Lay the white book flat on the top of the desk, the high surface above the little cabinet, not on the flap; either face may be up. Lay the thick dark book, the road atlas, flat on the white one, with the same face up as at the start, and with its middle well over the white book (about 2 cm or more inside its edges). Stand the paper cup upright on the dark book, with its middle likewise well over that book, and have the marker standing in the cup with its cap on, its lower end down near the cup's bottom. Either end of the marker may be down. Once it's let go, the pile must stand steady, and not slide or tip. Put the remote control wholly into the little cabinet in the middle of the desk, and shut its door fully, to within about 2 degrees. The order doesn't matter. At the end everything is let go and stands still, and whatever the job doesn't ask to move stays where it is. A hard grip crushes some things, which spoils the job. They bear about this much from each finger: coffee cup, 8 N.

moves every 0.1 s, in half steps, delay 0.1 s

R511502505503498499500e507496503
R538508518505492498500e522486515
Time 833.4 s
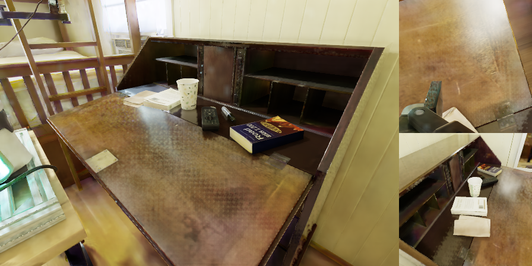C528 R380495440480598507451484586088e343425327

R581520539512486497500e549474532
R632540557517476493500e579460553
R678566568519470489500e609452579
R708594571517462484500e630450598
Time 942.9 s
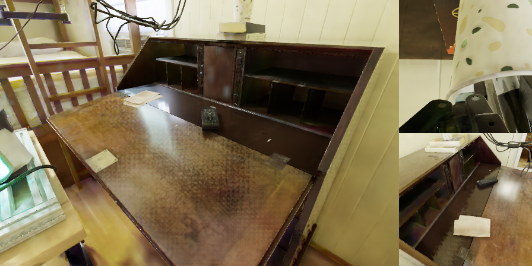C528 R541477469540579546424500565031e411433380

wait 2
R487458485
R474414470
R454412449
R431426427498504504500
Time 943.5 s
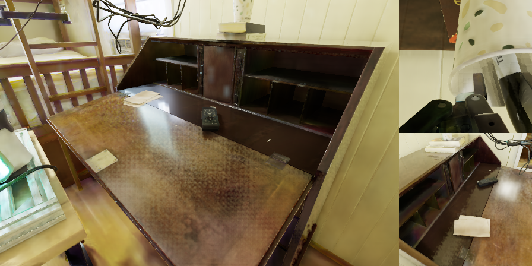C528 R541470468542577548424501565031e409432379

R429456431497504505500
R419498424497506507500
R410528419494506508500
R404544414495508506500
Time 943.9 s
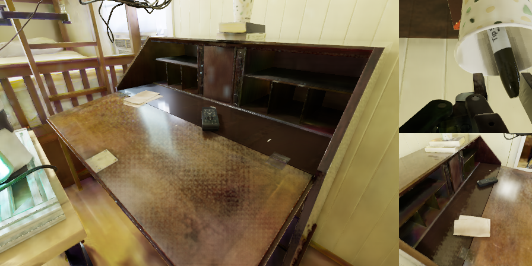C528 R535463460542578547425500566031e402426373

R419538428496506505500
R415542428496508503500
R410546428496508503500
R407550426496508503500
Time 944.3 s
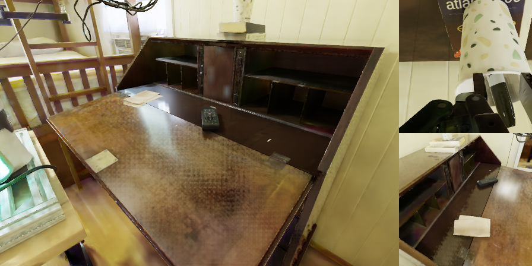C528 R526468451542578546427499569031e393421367

R402562435495508502540
R400572445496510500540
R407570458496510500537
R411580477496508500527
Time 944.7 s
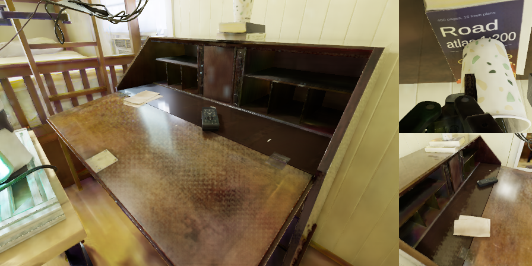C528 R519476446543579544430499571051e387419363

R415584492496508500519
R420588501496508500510
R422592509496508500500
R425592513496508500500
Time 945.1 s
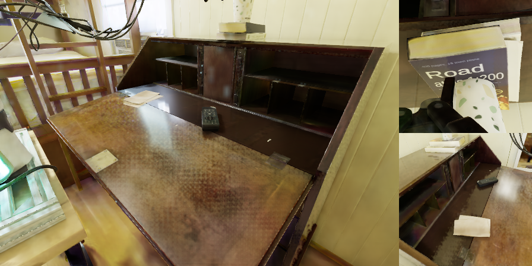C528 R511488447544579542432499573070e383418362

R427590514496508500500
R441566507497506501500
R445566509
R446572512498506499500
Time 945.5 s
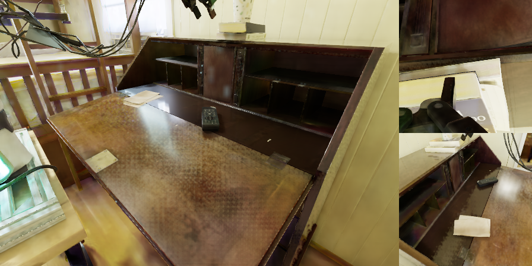C528 R504498451545580540434499575070e383418363

R443584517496506498500
R450572516496504498500
R451576519496504500500
R453578520497506501500
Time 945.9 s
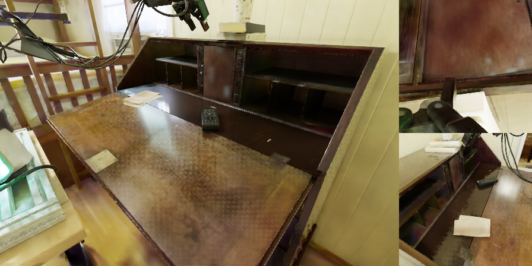C528 R499510454546580538437499577070e385419365

R449586522497506501500
R457568515
R469574518498504499500
R480576519498506499500
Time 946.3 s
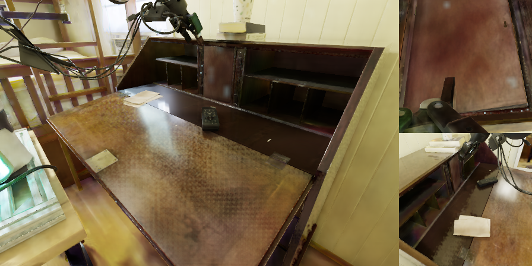C528 R495518458546580537438499579070e388420368

R484582524498506499500
R498590532499506502500
R515590538499506502500
R527584546500506500500
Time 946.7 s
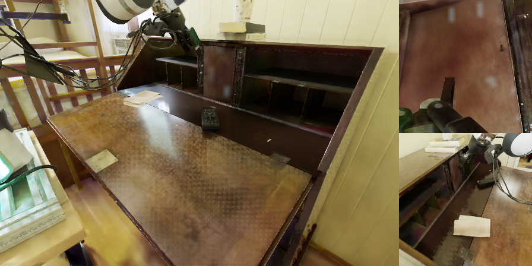C528 R495530461548581535441500581070e394423373

R522564542
R525552541
R525540536500502500500
R525532532
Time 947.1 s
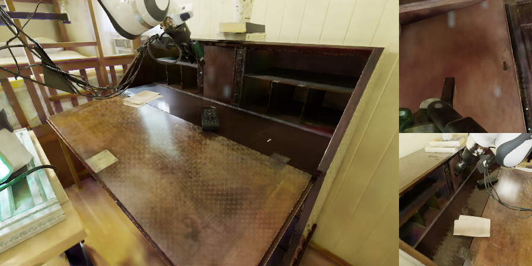C528 R500539466548581534443499582070e402428380

R522528528
R518522522
R516516519
R513510515
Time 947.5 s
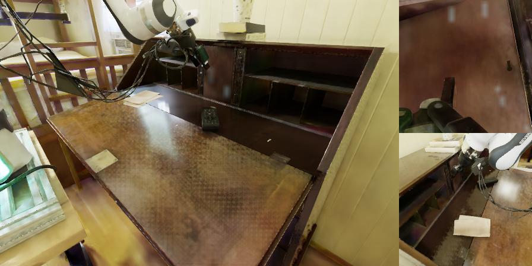C528 R504542470548581534443500582070e406431383

R512506512
R510506511
R508508511
R505508509
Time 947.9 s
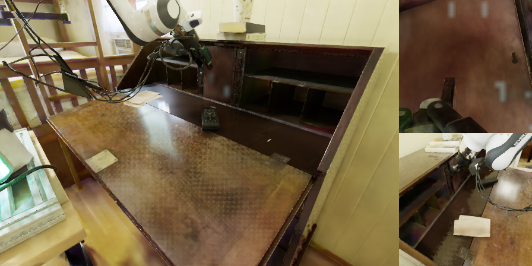C528 R507542472549580534444499583070e408433385

R499508506
R494506504
R494504504
R494504504
